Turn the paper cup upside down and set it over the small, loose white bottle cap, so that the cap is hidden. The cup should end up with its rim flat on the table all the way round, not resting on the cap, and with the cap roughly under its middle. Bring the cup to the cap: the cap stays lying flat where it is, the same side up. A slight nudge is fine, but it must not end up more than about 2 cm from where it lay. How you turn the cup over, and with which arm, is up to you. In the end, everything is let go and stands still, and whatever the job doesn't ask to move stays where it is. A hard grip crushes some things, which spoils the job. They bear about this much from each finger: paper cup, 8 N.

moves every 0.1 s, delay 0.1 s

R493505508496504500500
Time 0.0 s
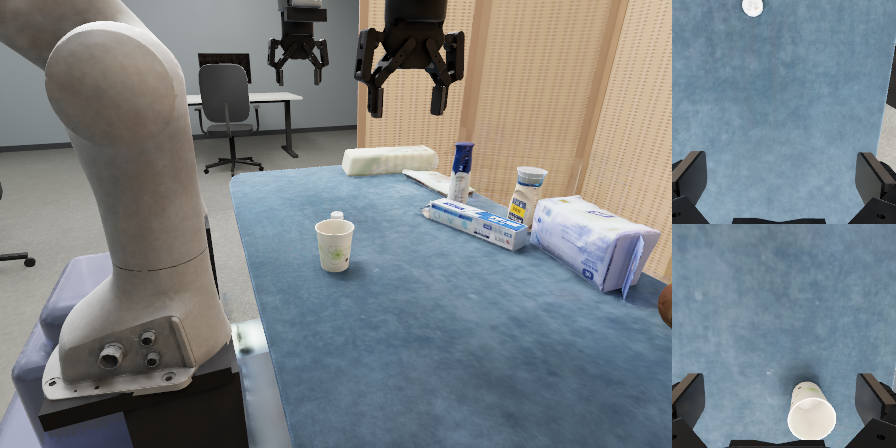C523 R527520389499600500406499466085e416434351 L481518510499600500407499463085e371434467

R486511517493507499500
R479518526489511499500
R473525531487512499500
R473527531487511499500
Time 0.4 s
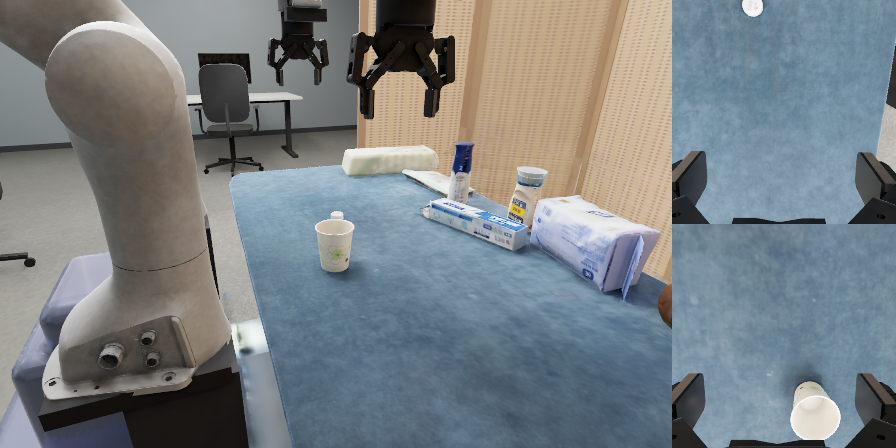C523 R523523395501600492403498475085e415434353 L481518510499600500407499463085e371434467

R473531530488512500500
R475534530488512500500
R478534528489512501500
R479537529489512501500
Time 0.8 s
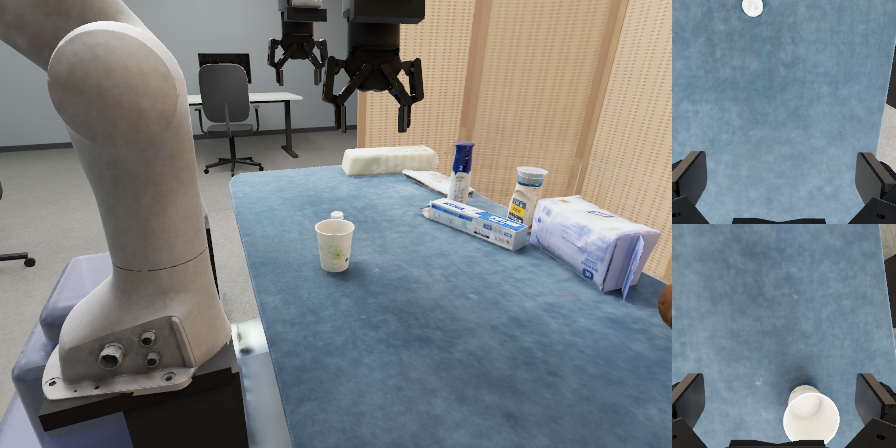C523 R515530403501598478401498486085e417433357 L481518510499600500407499463085e371434467

R479539530490513501500
R481538529490513501500
R482540529490513501500
R484540528490513501500
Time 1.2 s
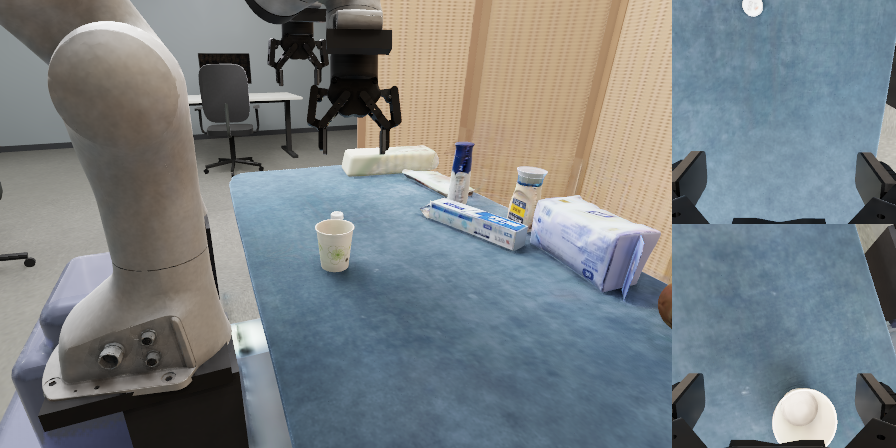C523 R509540409499595467400499499085e423430363 L481518510499600500407499463085e371434467

R486538526490512501500
R493530519492508502500
R497526515493506502500
R499523512495505501500
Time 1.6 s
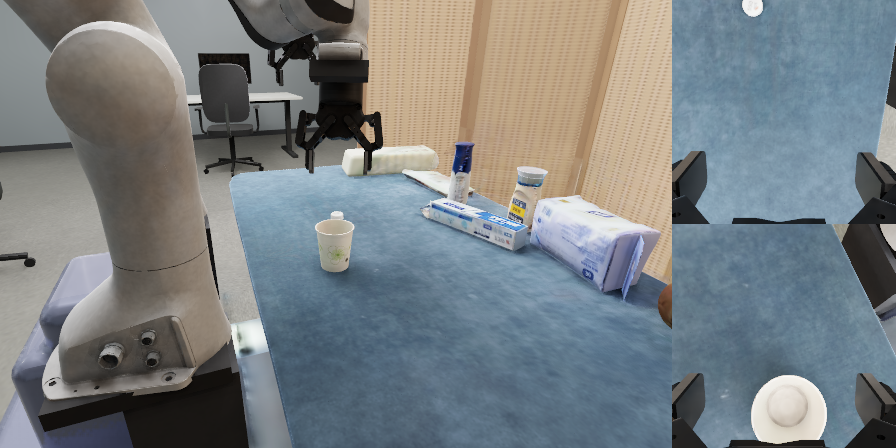C523 R504549415495591460400499508085e433428369 L481518510499600500407499463085e371434467

R499522511495505500500
R498520510496504500500
R498518509496503500500
R499516508497503500500
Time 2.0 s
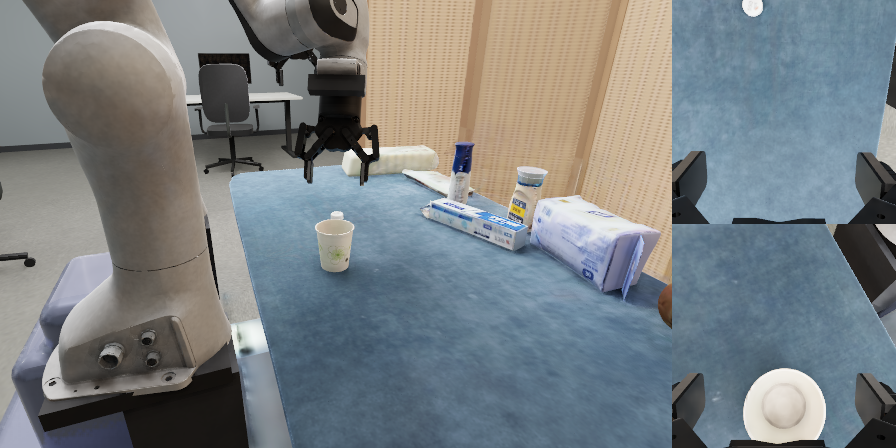C523 R503554417494590457401499513085e440427373 L481518510499600500407499463085e371434467

R500514507497503500500
R500514507497502500500
R500514507497502500500
R500513507
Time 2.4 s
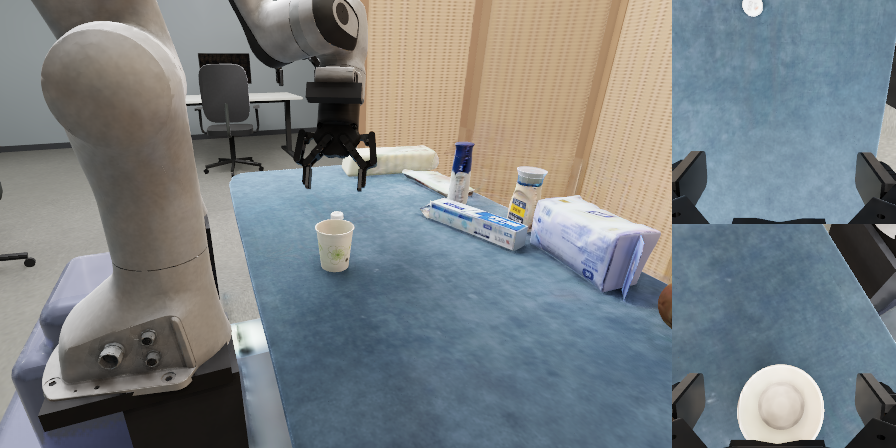C523 R502556418493589455401500515085e444427374 L481518510499600500407499463085e371434467

R500511506
R501508505
R502506504
R502505503
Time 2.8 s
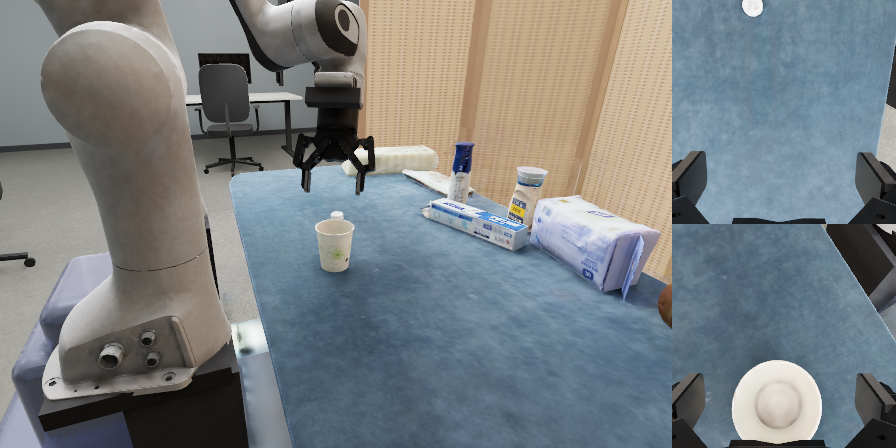C523 R502558419493589454401500516085e447427375 L481518510499600500407499463085e371434467

R501505503
R501504502
R500503501
hold
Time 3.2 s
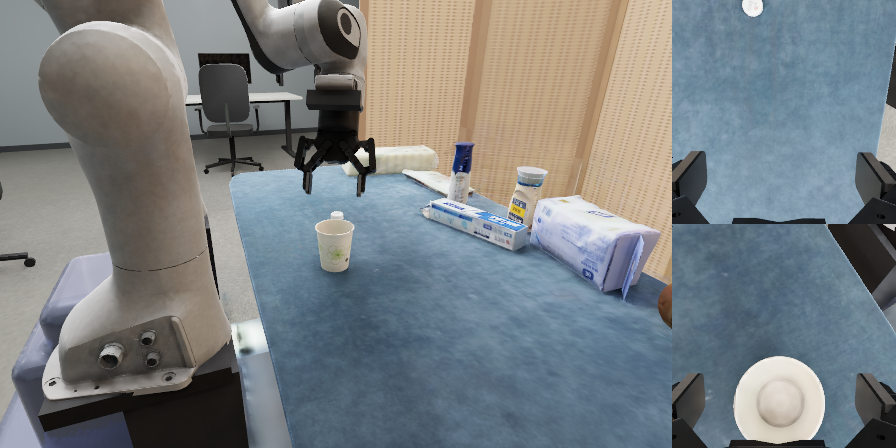C523 R502559420492588454401500516085e449427376 L481518510499600500407499463085e371434467

hold
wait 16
R499508491
R498518482
R497530475
